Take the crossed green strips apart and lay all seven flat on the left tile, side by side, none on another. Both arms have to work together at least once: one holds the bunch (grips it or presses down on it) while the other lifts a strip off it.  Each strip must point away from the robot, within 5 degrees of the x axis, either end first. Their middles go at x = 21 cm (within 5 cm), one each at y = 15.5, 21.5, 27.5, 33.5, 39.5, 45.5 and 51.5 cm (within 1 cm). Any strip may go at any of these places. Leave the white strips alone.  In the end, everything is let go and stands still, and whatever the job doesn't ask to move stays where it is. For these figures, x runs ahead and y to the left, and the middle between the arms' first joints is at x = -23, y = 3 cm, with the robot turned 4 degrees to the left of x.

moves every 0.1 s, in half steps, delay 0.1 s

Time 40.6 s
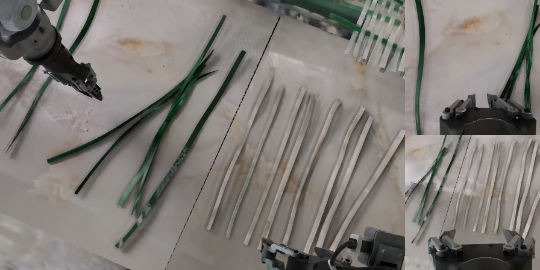C573 R531700270480589540595527487089e611608179 L452728339527596490587472459022e408573316

L557498442505494519500
L557500440505492519500e529500504
L558500440505494519500e517514506
L543500456501496508500
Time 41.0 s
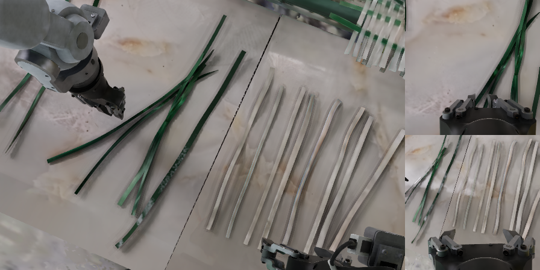C573 R531700270480589540595527487089e611608179 L461728330512599497593488465022e417570317

L539502462500498506500
L530506467504496509500e499530509
L540506459503500507500e489542511
L532506465500498504500
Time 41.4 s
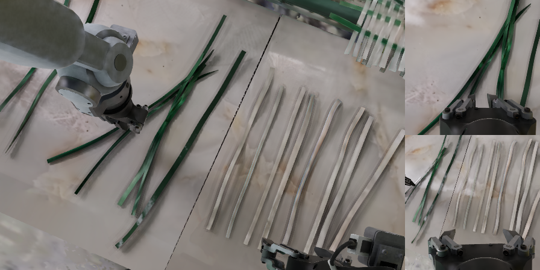C573 R531700270480589540595527487089e611608179 L468729324505600500594496467022e419574318

L528504472500498504500
L515502484e480532503
L513502484e469536503
L511502485500498500500
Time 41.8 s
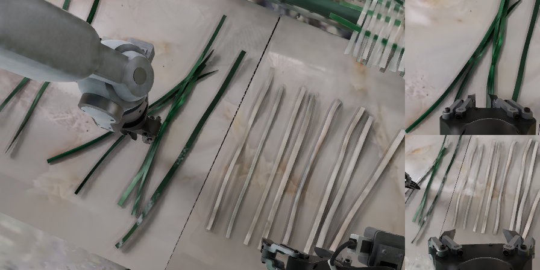C573 R531700270480589540595527487089e611608179 L472730320502600501595499468022e418580319

L515500484
L513500484499500503500e479536501
L512502487e470546500
L516502485500498500500
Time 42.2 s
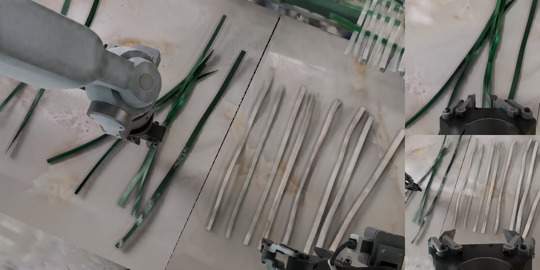C573 R531700270480589540595527487089e611608179 L474730318500600501595500469022e415585320

L512500491
L506498493e485524499
L502500495e480522499
L502500495
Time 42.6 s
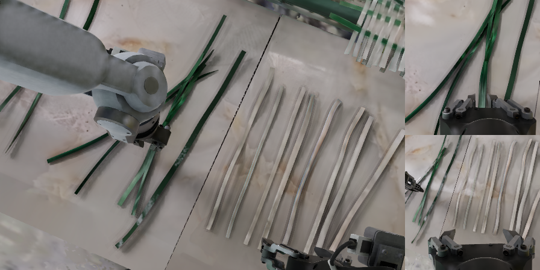C573 R531700270480589540595527487089e611608179 L475731317500600502595501470022e412590320

L503498497
hold
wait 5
L501510502
L501518502
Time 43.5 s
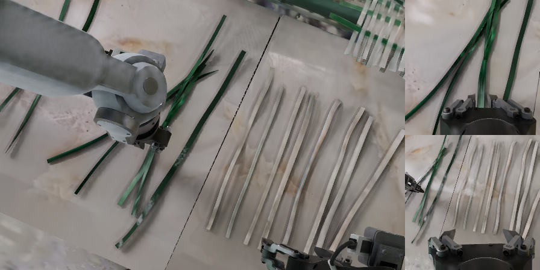C573 R531700270480589540595527487089e611608179 L475731316500600501595500470022e411592319

L501520502e482542496
L499516503e473548495
L500516500
L503514501
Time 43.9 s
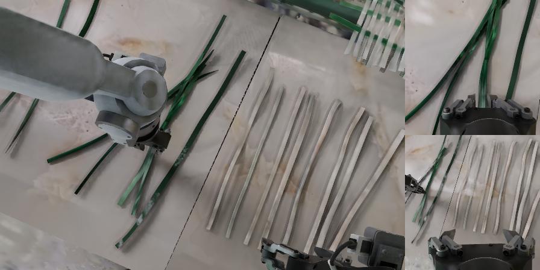C573 R531700270480589540595527487089e611608179 L475734316500600501595501469022e408598319

L501510504e485530495
L501508504e480536493
L500510500
L503508501
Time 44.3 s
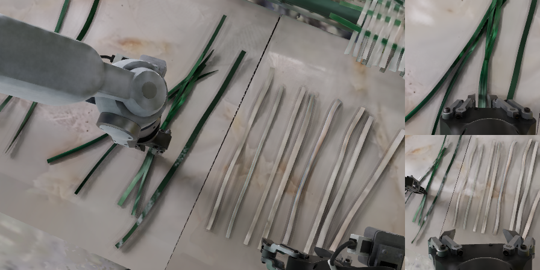C573 R531700270480589540595527487089e611608179 L475736316500600501595501469022e406602318

L501504502
L501502504500500500478e485526493
L501504502500500500478e482530492
L502504499500498500486
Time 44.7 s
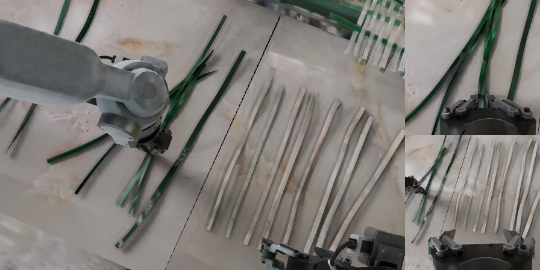C573 R531700270480589540595527487089e611608179 L475736316500600501595501469012e404605318

L500504500500500500491
L498504501500500500491
L496504501500500500491
L496504501
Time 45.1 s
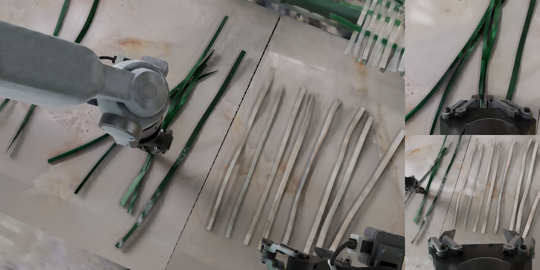C573 R531700270480589540595527487089e611608179 L476736316500600501595500469010e404606317

L496504501
L496504501
L496504501
L494484502
L493466503
L472452521
L454450537e426496472
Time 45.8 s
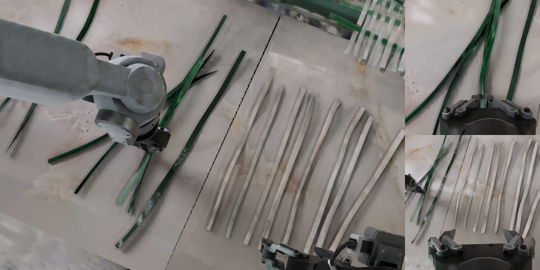C573 R531700270480589540595527487089e611608179 L474732317500600501595501469010e401604316

L439468549e422508468
L444490545
L443500543
L439500549
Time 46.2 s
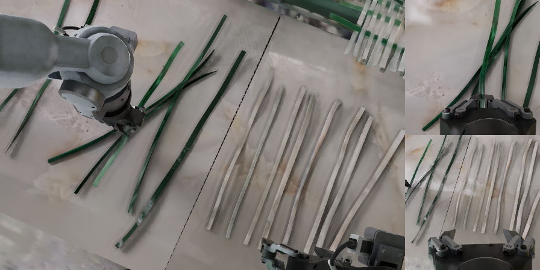C573 R531700270480589540595527487089e611608179 L464727325500600501595500468010e389603312

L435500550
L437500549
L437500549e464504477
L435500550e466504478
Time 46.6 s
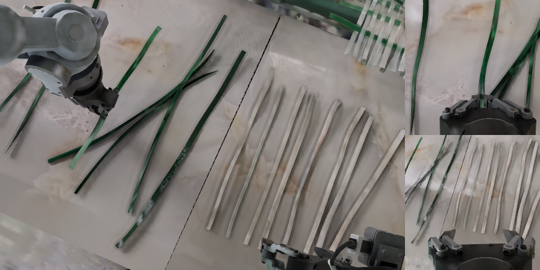C573 R531700270480589540595527487089e611608179 L452727333500600501595500468010e381601308

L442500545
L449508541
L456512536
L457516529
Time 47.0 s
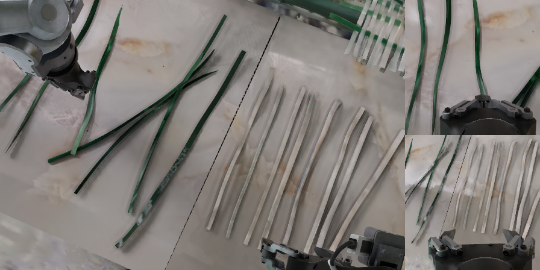C573 R531700270480589540595527487089e611608179 L443728341501600501595499468000e377601305

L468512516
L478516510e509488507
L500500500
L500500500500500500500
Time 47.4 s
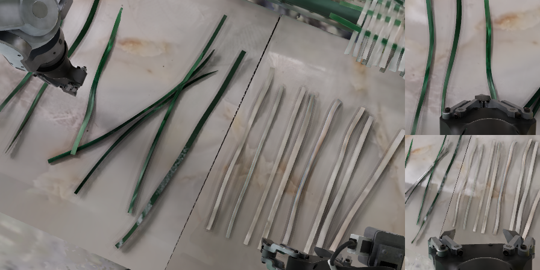C573 R531700270480589540595527487089e611608179 L439730343501600501595500469000e377600305

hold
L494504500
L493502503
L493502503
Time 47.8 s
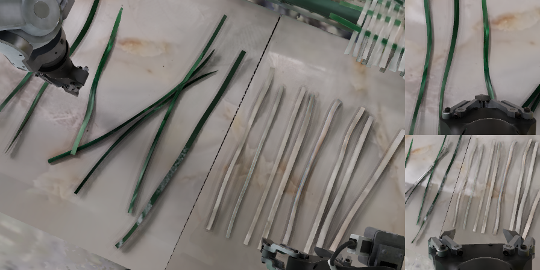C573 R531700270480589540595527487089e611608179 L440730343502600500595498469000e378599305

L499502513501498502522
L505502524501498502522
L514500531501498502519
L514500531501498502505e534490522
L510500526501498504500e534484522
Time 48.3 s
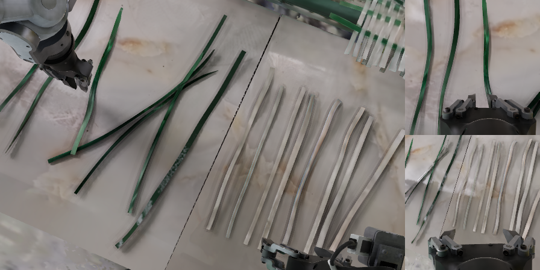C573 R531700270480589540595527487089e611608179 L442731347501600500595499470022e381599307

L504498526
L503500518
L501500515501498502500
L505500513e521488511
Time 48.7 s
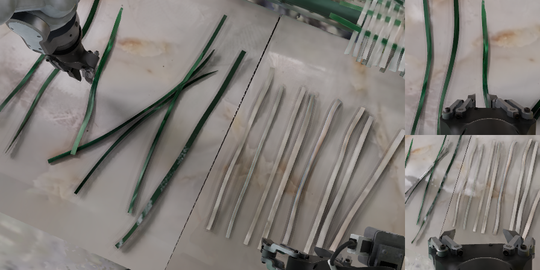C573 R531700270480589540595527487089e611608179 L444730351500600501596501471022e386597310

L503500514e524484512
L503500518
L500500513501498502500
L500500506
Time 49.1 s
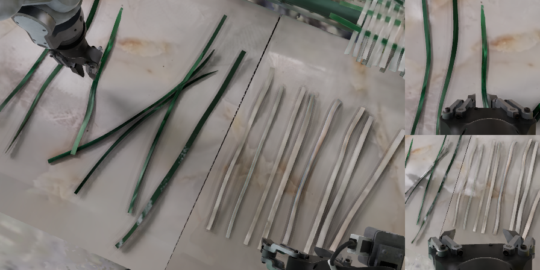C573 R531700270480589540595527487089e611608179 L445730353499600501596501472022e390596312

hold
hold
hold
hold
hold
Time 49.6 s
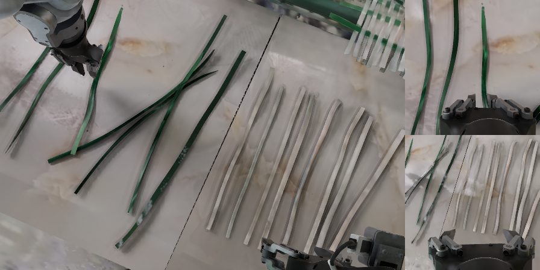C573 R531700270480589540595527487089e611608179 L445730353499600501596501472022e390596313

hold
hold
L503510501502498499500
L505518502
L507518502
